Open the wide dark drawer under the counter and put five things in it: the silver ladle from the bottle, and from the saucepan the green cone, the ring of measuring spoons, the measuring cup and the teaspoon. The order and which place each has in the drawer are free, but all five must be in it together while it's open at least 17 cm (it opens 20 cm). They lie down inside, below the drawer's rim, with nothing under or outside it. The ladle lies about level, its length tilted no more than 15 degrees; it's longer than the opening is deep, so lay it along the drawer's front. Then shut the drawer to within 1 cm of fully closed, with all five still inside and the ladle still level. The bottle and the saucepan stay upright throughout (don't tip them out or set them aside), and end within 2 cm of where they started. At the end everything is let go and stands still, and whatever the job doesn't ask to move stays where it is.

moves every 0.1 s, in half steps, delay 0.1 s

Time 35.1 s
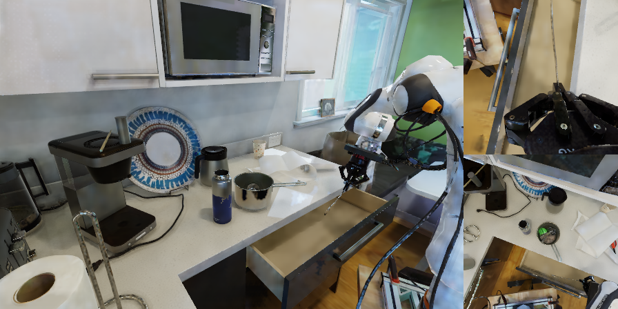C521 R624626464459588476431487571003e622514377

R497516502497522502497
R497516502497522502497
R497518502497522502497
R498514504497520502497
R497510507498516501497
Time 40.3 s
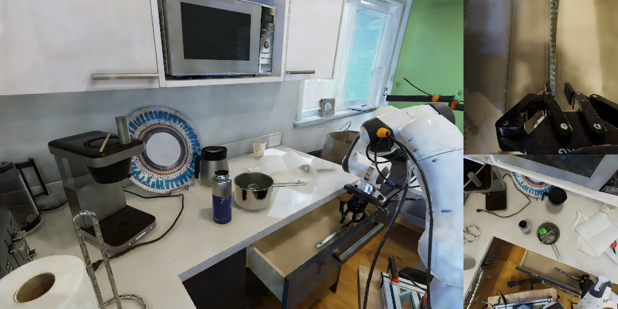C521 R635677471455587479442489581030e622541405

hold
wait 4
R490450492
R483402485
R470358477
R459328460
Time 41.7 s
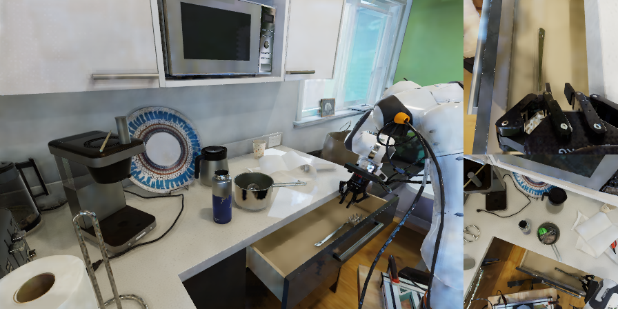C521 R629648471454587481441486580030e621524390

R414360442491504497500
R405378448492506496500
R404410456491506494511
R407436461489506495511
R409454467488506493508
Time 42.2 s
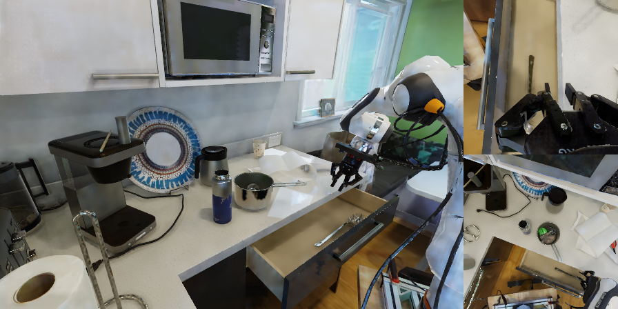C521 R613624468454587481443487581037e621513376

R434472469488504493500
R433474472490504492506
R431472479490506492506
R421464483490506492505
R436468487493506493500
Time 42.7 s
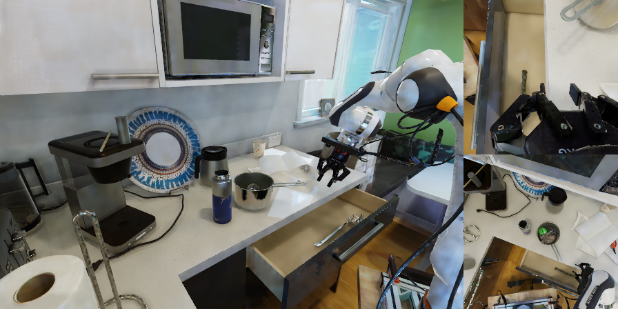C521 R599619467454586480445490583048e619511372

R434468491493506493506
R431468493492506491506
R420466495492506491506
R433470494493506493500
R431472493493506493507
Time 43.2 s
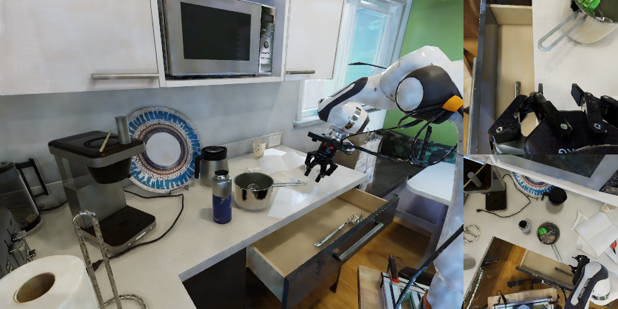C521 R585613468455587479447493584054e617511370

R428472493492508491507
R417470495492508491506
R433476494493506493500
R429478494492508491508
R427482495490510492508
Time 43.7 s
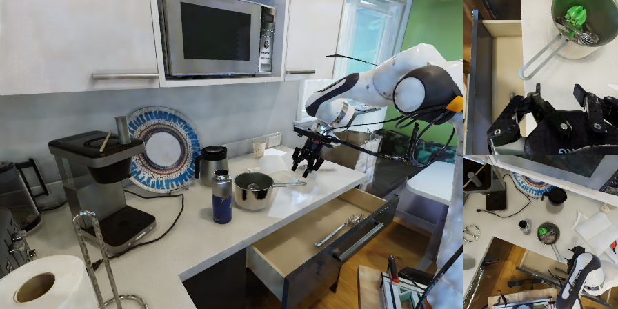C521 R571608468456587479449495586061e614511370

R415482499489510491508
R434488498490508492500
R428494497490510492500
R423496496487512492500
R410496495487514492500
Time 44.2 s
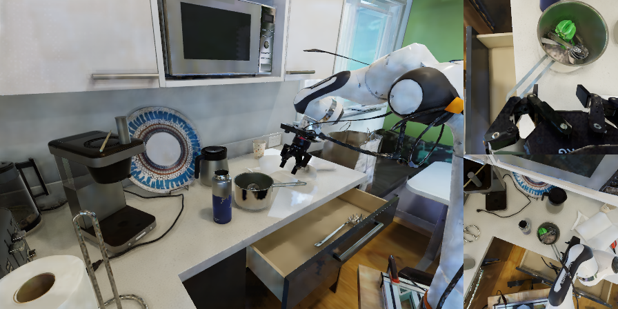C521 R558605468457587478453499588069e610512370

R400500490486516490500
R396506488485516488500
R397512487485518488500
R403518488485520488500
R411522489485520488500
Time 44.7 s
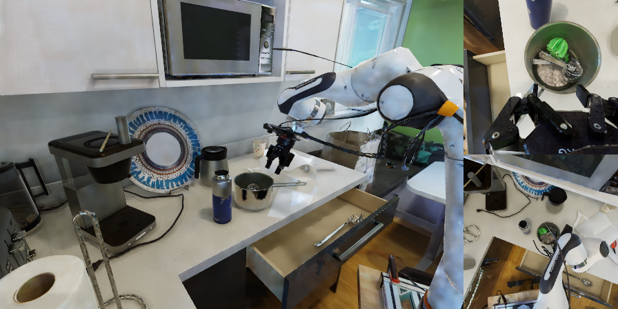C521 R541605466459588475459506591069e605514372

R424522490486518490500
R435520493490516492500
R447516497493514493500
R456512498493514493500
R461508499494512494500
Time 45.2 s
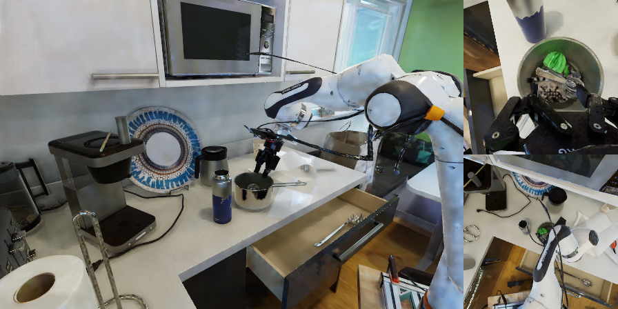C521 R529608464461588473467514593069e599518375

R466506499495512496500
R467506498497510495500
R469508497497510495500
R469508497497510495500
R472508497497508495500
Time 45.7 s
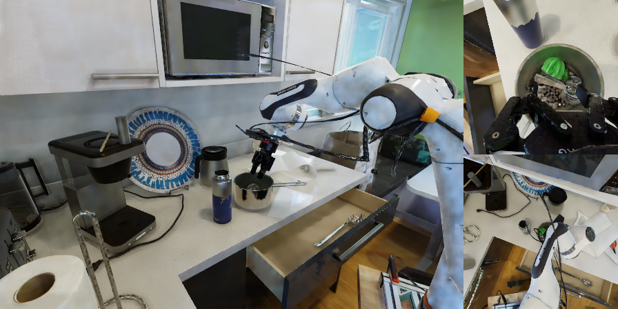C521 R524609463461588472470517594069e597519375

R476506499498508497500
R481504501498506497500
R486502500498506497500
R488502501499506498500
R488502501499506498500
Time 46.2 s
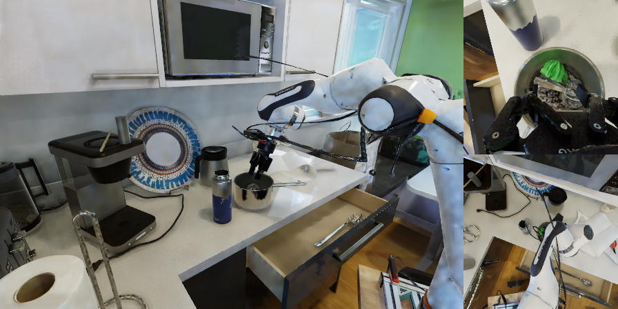C521 R523610463461588472471518594069e596520376

R488502501499506498500
R490502499
R492502498
R496502501
hold
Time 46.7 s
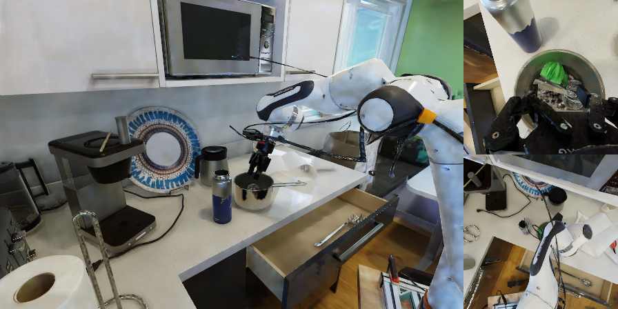C521 R521610463461588472474518595069e596520376

hold
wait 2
R493526493494510499500
R484554487488520501500
R475572481488520501500
R472584473491516501500
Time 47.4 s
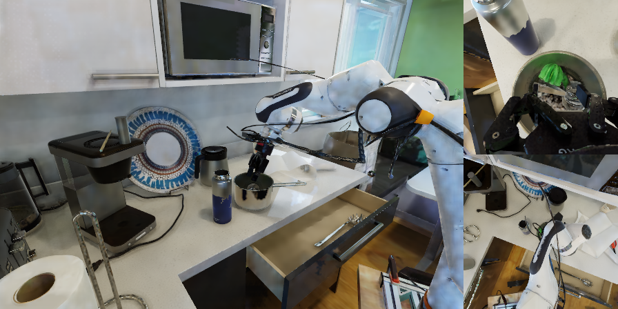C521 R519613463460587472479521596069e595521376

R472580468494510499500
R472574466
R480552470
R486536476
R495520482
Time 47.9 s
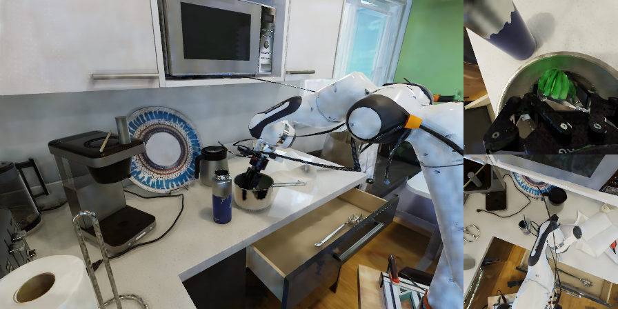C521 R513627459459587472484524596069e591524378

R500510486
R504504488
R505502489
R505502489
R505502489
R505502489
R505500489
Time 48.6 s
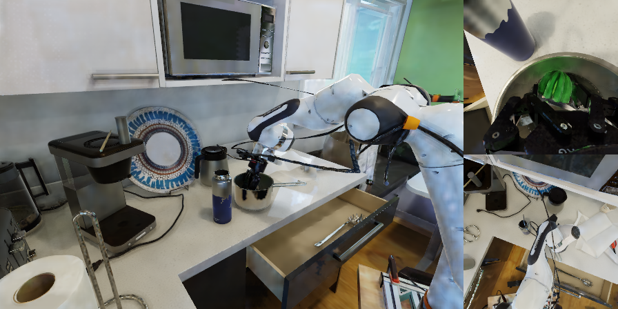C521 R513629458458586472485524596069e590525378

R503496491501498502460
R502494492501498502460
R501492494501498502460
R502494496501498502460
R502496499501498502460
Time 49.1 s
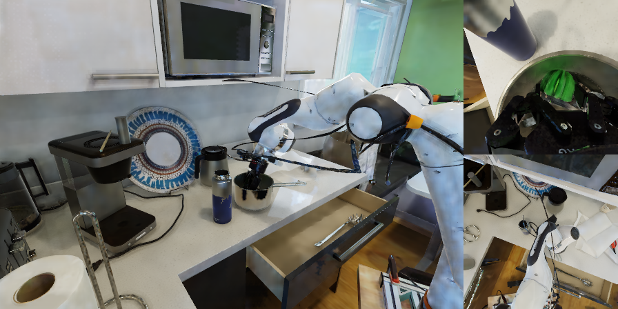C521 R513629457458586472486524596062e590524378

R500500500501498502460
hold
hold
hold
hold
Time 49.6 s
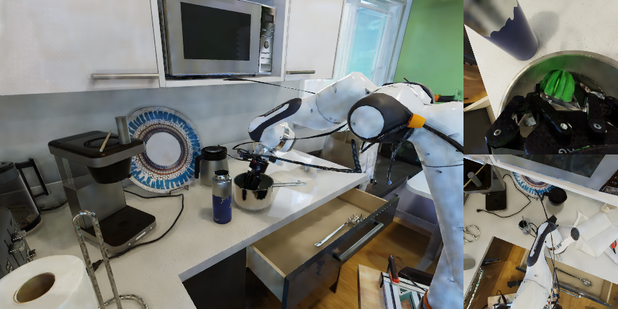C521 R513629457458586472485524596062e591523377

R504472502
R509444503
R512396504
R518358502
R521348498497500495490
R521352498496500493490
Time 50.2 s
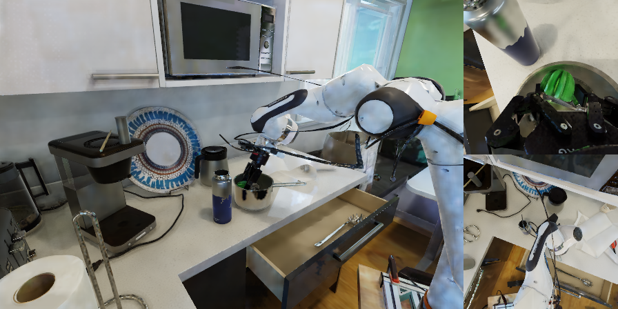C521 R513616458455585474483521596062e594520375

R519402499494502492490
R517452501495502489490
R517490503494502487490
R515508504494500487490
R513508506495500489490
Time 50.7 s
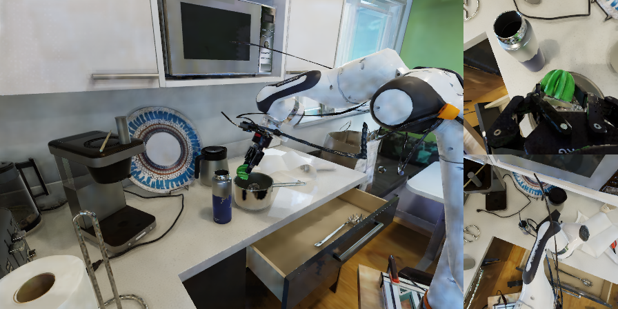C521 R514600457454585474483521596062e599516371

R512508507495502489490
R509504511496502491490
R505502511498500494490
R501500509
R499500506
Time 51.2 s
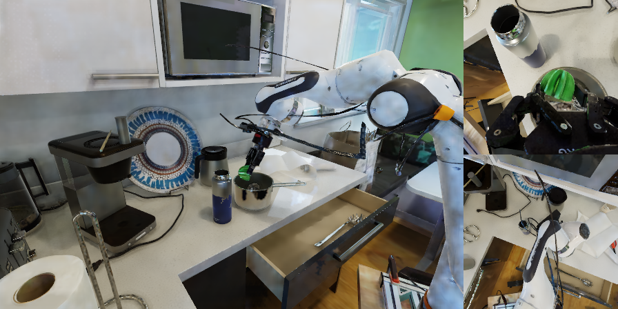C521 R515601457458586472484523596062e598517372

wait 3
R501498497
R501498497
R502498496
R501498497
R502498496
R501498497
R528496484503496498490
R556492472507490493490
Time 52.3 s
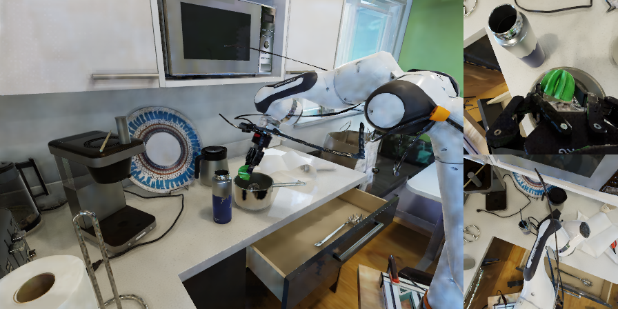C521 R515601458458587472484523596062e598517372

R580488459511486491490
R594486447512482492490
R599484439513480494490
R598488435514478493490
R598494435514476493490
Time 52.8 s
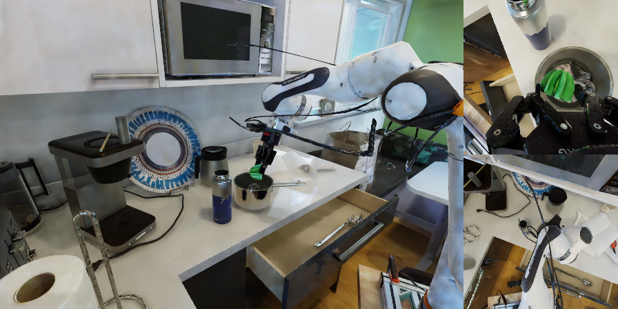C521 R529599454467591474479519596062e603512367

R596500434516474494490
R593506438518472495490
R591514442518468495490
R590520445521464496490
R587530447522460497490
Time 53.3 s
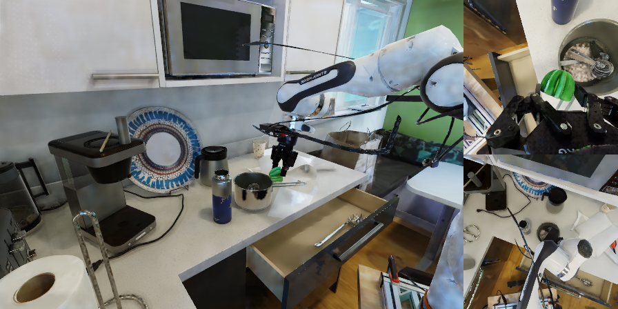C521 R547598446479595477465515593062e614506357

R584538449522456497490
R581548451522452497490
R580554454522448497490
R575560457522444500490
R570564461522442500490
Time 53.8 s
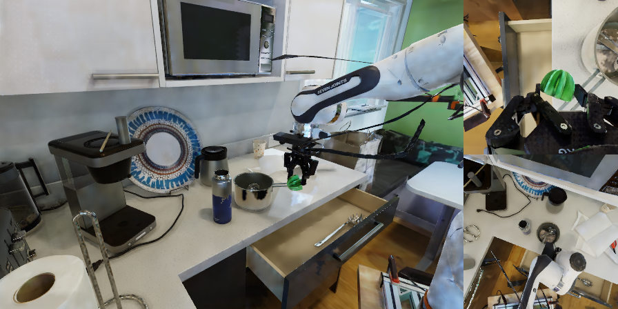C521 R563605439490598483443508582062e623504349

R568568465522440500490
R566570466521440498490
R562574466519442499490
R558578468519444499490
R549586472516450502490
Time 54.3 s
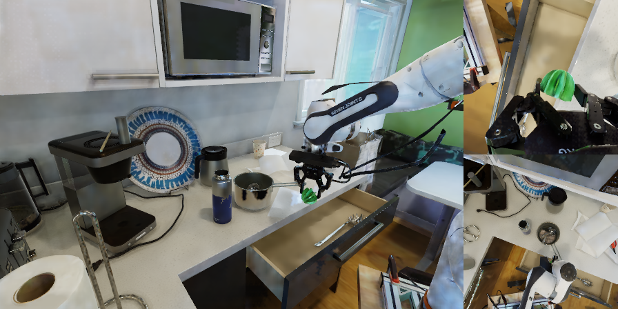C521 R576617435499600491419505559062e628503344

R541592475514458503490
R533594478514462503490
R523598485511472502490
R514604488508478502490
R508608494507484503490
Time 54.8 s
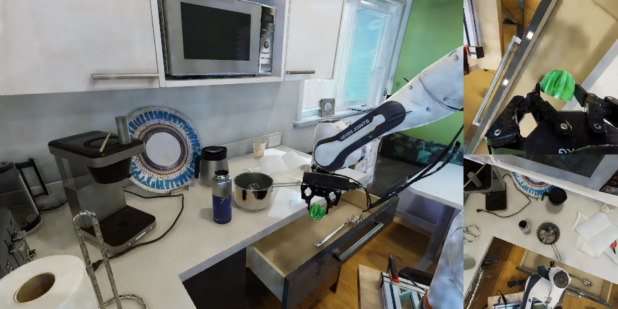C521 R584632432501600498409502541062e628503344

R504612499504488502490
R502614499502492503490
R497614499502494503490
R494614499502494503490
R496606501502494503490
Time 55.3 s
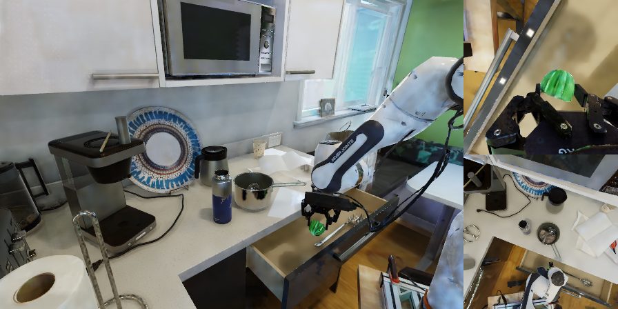C521 R585650431501600499407501538062e619505353

R496596501503494501490
R497582502503494501490
R495558503503494501490
R493546507504496502490
R495538511504496502490
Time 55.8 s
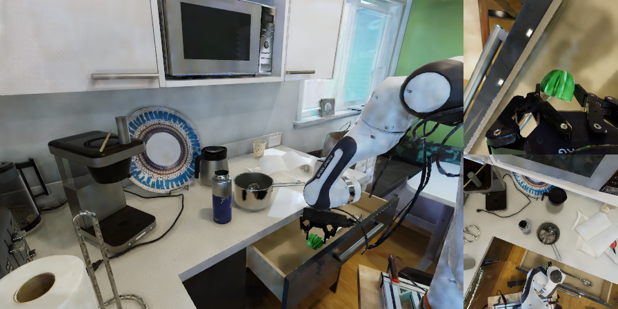C521 R585665430501600498407502537062e608510363

R497534509504496502490
R499532510504496502490
R499530510504496502490
R501528509504496502490
R501528509504496502490
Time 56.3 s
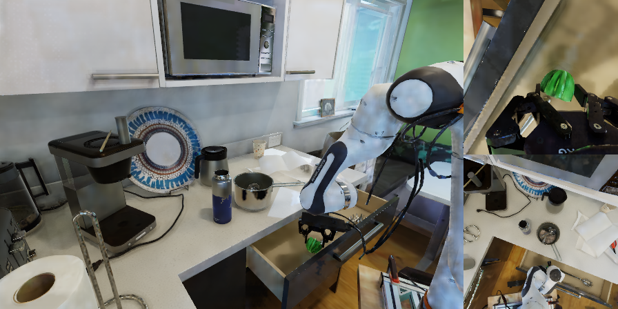C521 R584669430501600498407502537062e604512367

R501522509504496502490
R501520509506496501490
R501518509506498501490
R500514507504498502514
R500510507504498502511
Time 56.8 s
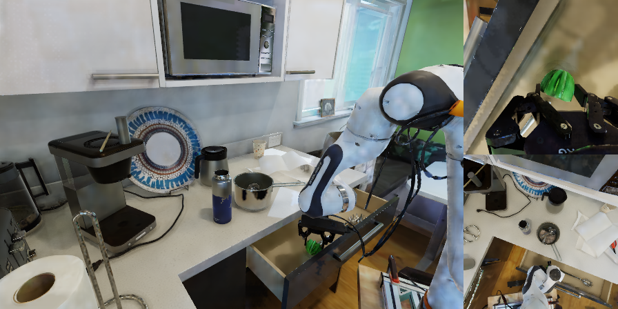C521 R584672430501600498407502537062e602513369

R501508509504496502511
R501506509505496504505
R502506506504496502500
R502508503
R503506501
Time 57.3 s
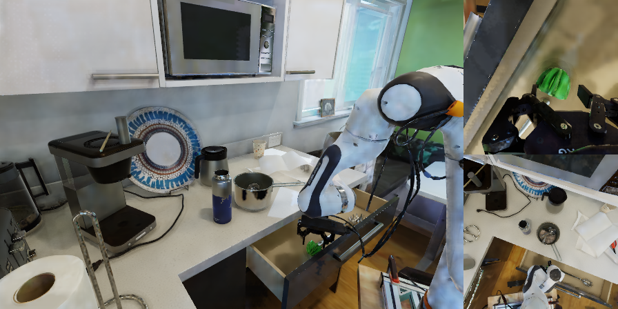C521 R584673431500600499407501536073e602514369

hold
hold
hold
hold
hold
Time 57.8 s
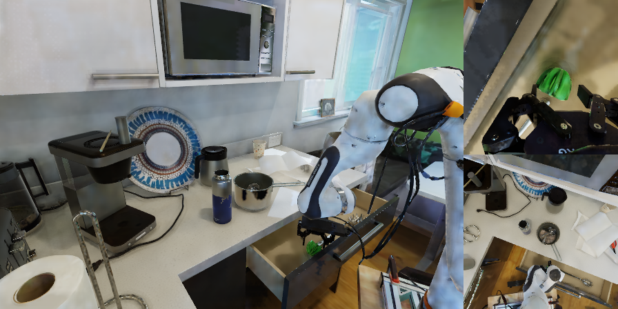C521 R584674431501600499406501535073e602514369

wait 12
R502448499
R502400499
R499356496
R496328486
R492318481
R493318478
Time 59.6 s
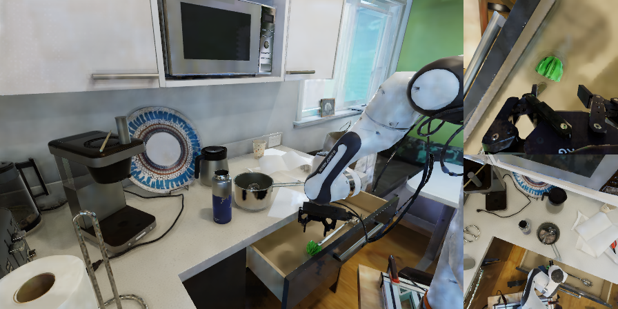C521 R584656434501600501406500534073e612508359

R479328490498500501500
R466338503499496498500
R445360522499492496487
R430382535500490493487
R419410544501490490482
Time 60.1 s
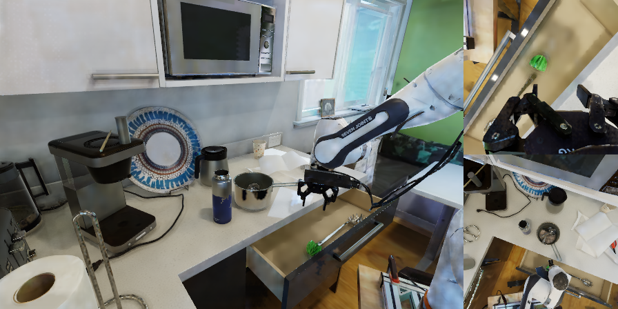C521 R578625434496600501405496530065e631503342

R413430550498490489492
R413448553497490488482
R411460554495490489489
R410468555495490489491
R428482548494490492500
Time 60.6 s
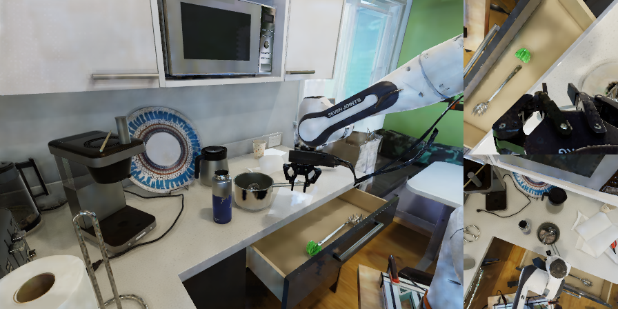C521 R563611440496600503403496523041e627503344

R427488549494490492500
R422490549494488492500
R413490553496486493500
R429494542497488492500
R426504544497488492500
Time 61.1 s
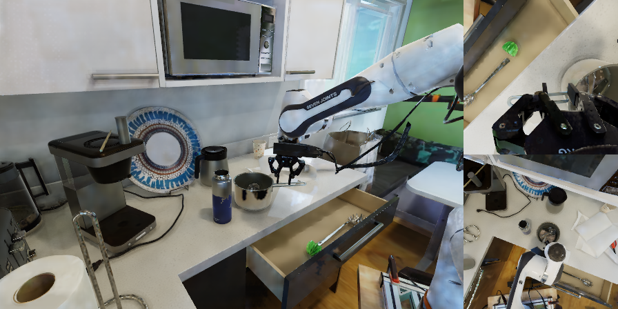C521 R550606447497600502401496516041e617505351

R423510546496488491500
R412512551494486492500
R408516554496486493500
R412522551496488493500
R423524546497488492500
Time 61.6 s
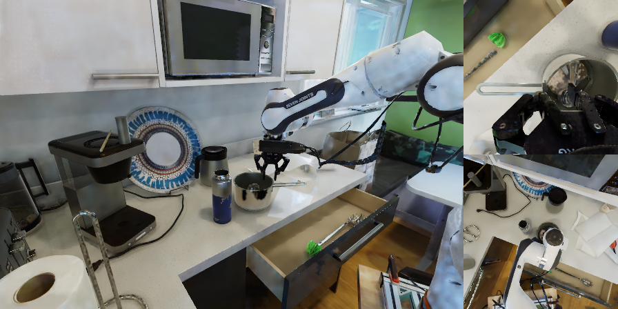C521 R537606453497600502400497508041e607508357

R434522539497490492500
R444518532496492493500
R456512524496494493500
R464510522496494493500
R467510519496496493500
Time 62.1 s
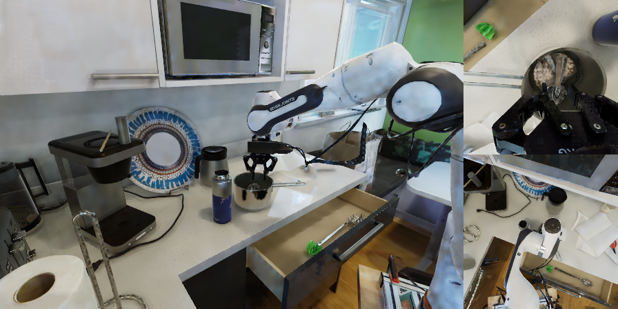C521 R528609459497600502400497503041e599512363

R471510517497496495500
R471512517497496495500
R471512514497496495500
R471514514497496495500
R476512511496496493500
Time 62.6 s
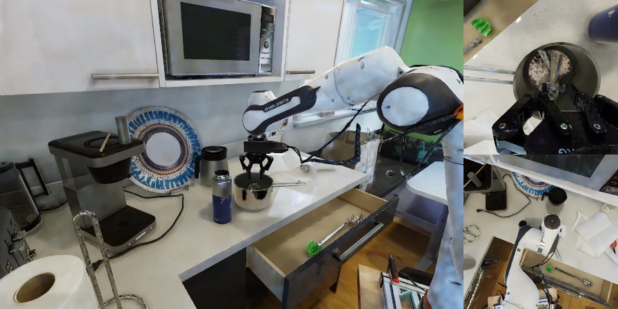C521 R524609461497600503400497501041e596514365

R482512509496498493500
R487510509497498495500
R488510508497498495500
R490508507
R490508507
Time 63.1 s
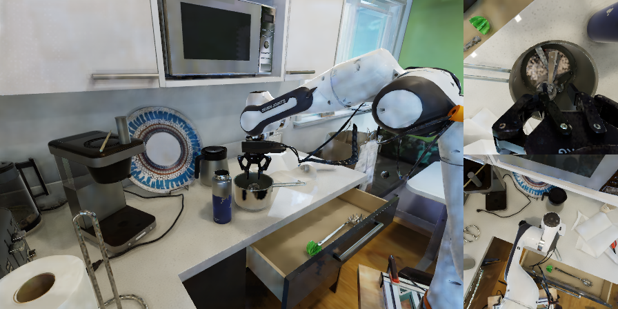C521 R523610461498600502400498500041e594516366

R490508507
R492506506
R495504503
hold
hold
